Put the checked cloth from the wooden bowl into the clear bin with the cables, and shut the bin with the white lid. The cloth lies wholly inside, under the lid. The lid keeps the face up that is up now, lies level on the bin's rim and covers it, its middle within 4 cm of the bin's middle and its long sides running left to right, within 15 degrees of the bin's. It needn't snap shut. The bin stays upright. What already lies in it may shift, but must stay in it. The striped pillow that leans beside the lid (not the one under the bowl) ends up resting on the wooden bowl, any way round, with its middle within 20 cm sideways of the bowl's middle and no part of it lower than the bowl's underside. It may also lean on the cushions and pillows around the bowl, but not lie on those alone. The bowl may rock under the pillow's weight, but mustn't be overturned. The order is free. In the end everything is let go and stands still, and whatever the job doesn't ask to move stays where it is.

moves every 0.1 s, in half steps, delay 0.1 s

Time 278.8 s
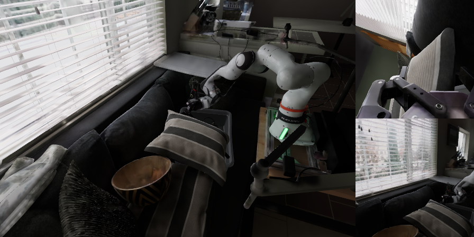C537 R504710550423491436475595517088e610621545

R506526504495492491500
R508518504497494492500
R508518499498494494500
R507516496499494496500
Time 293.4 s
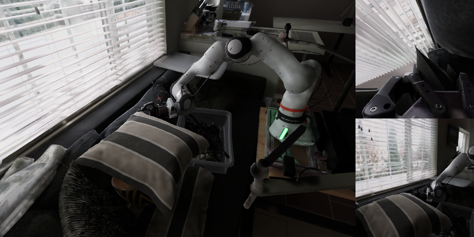C537 R442678491409492460511590457053e578593517

hold
R504498499
R503498497
R503498497
R504498499
R504498499
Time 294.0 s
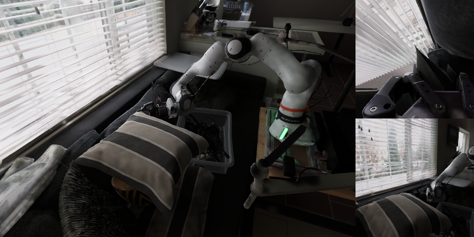C537 R442678491409492459511590457053e578593517

R504498499
R504498501
R503498501
R503498501
R503502501499500498490
R503506501499500496490
R503516501498498494490
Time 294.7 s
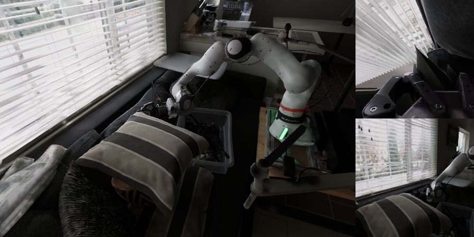C537 R442679491409492459511590458053e578593517

R503522501497498492490
R502528499495498491490
R500532500493500492490
R500536500492500490490
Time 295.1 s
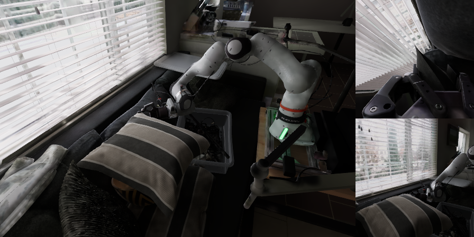C537 R443681491409495459514590458053e578594517

R498540501492500488490
R496538501492498488490
R494534500492498488490
R494530500492498490490
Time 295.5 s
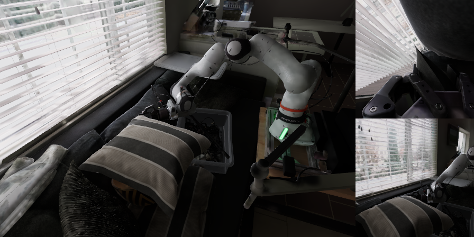C537 R444685491409499459519588456053e578595518

R491528499494498489490
R492528496495498491490
R492528496495498491490
R492526496496498493490
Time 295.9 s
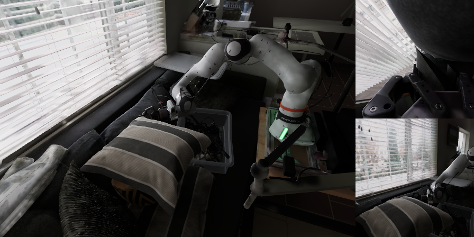C537 R444688491409502459523586454053e578595517

R492524496496498493490
R491518497496498495535
R491514497497498497535
R491512497497498499535
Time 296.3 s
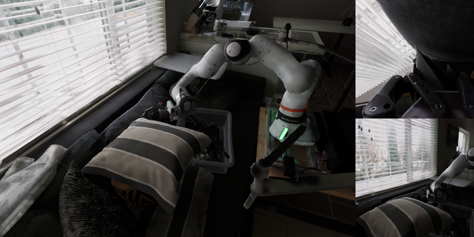C537 R444690491409504459525584452057e577596517

R492514496502498499527
R496516493506498500518
R498518494506498500509
R499518496506498500500
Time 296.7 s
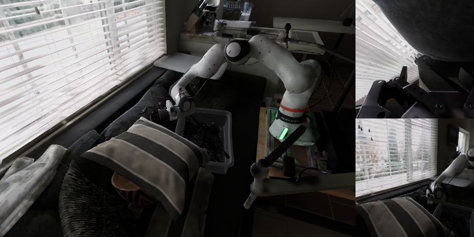C537 R443689491409504459526583450088e577596516

R499512498
R500508500
hold
hold
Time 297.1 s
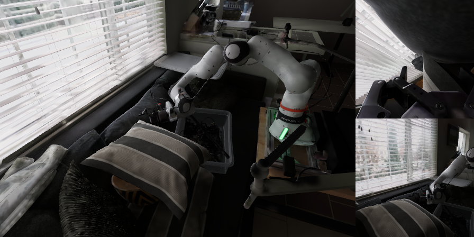C537 R443692491409505458527583452088e576597515

hold
hold
hold
hold
hold
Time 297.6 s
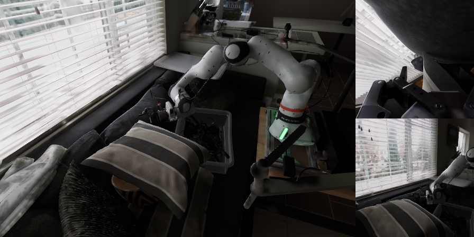C537 R443692491409505458527584452088e576597515

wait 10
R498500494
R496502487
R494504481
R492508475
R491508473
R490512472
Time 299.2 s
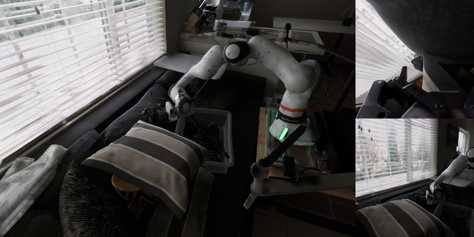C537 R443692490409504458526584453088e576597515

R488512470
R487512473
R486510477499502498460
R486508484499502498460
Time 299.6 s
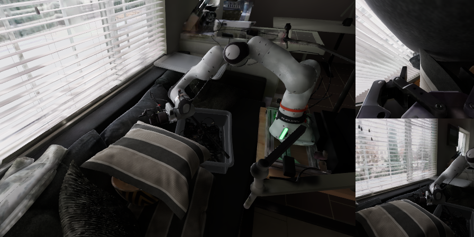C537 R443692488410504457526584453087e576598515

R487508487499504498460
R487506492499504498460
R487504492499504498460
R486504490497502499460
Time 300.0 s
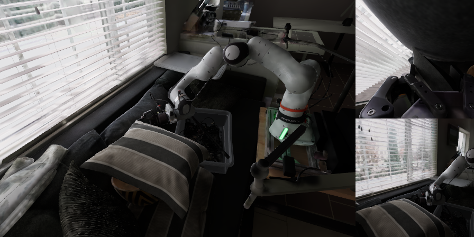C537 R442693487410504458526585454061e575599514

R490502489497502497460
R492500488496500499460
R496500489497500499460
R499498492497498499460
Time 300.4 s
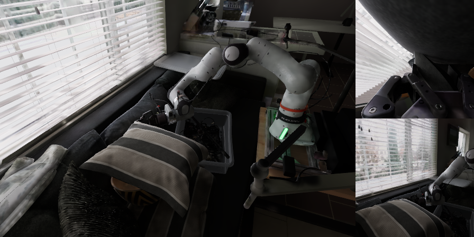C537 R441694487409505459525585453056e575600514

R500498494497498499460
R501498496
R501498497
hold
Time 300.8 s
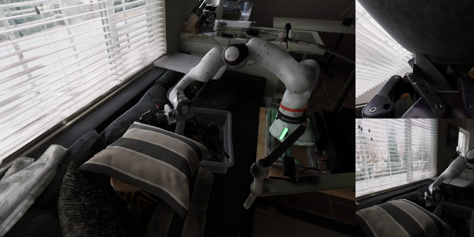C537 R441694486409505459526584453055e574600513

hold
hold
hold
hold
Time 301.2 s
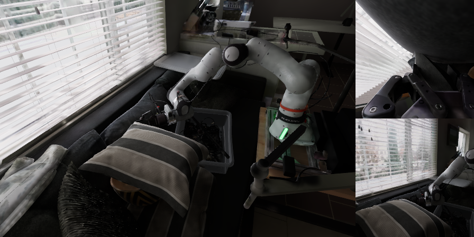C537 R441694486409505459526584452055e574600513

hold
hold
hold
hold
hold
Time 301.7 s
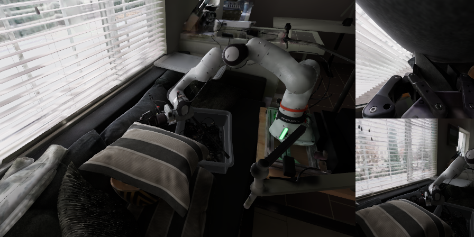C537 R441694486409505458526584452054e574600513

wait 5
R508500504500502500490
R513500508500504500490
R522500514501508497490
R532500519501512496490
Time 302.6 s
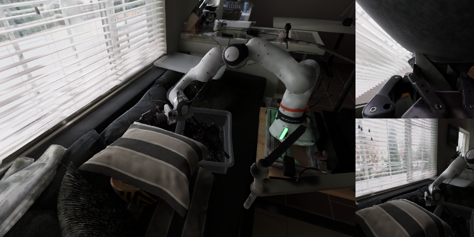C537 R441694486409505458526584452054e574600513

R540502525500516494490
R544500530502518493490
R545500533501520491490
R546500535501520491490
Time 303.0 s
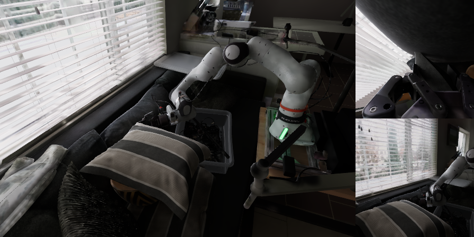C537 R444695487408506462526583451054e576598515

R546502535501518491490
R543502534501518491490
R536502530499516492490
R530500528502514493490
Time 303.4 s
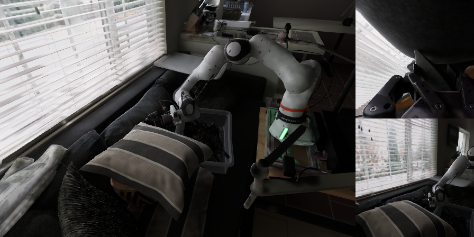C537 R449697490406509467526582448053e578596517

R528500526502514493490
R528500526502514493490
R525500525503512495490
R523498526503512495490
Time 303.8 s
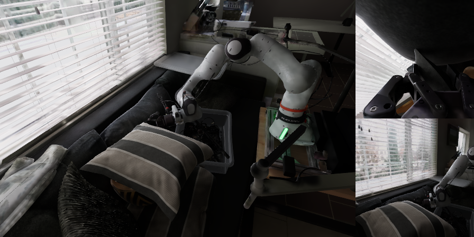C537 R451698491405511469527580447052e578594518

R523498526503512495490
R518496523503510497536
R515494520503510497537
R513492519503508497537
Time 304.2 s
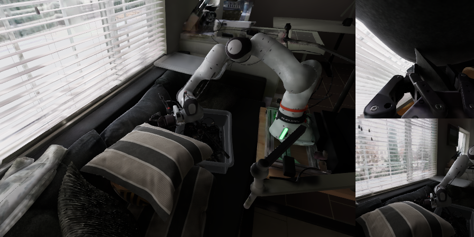C537 R453699492405512471527579446055e579594519

R515496518506506498529
R516500516508506497520
R516504516508506497511
R515504512508504497500
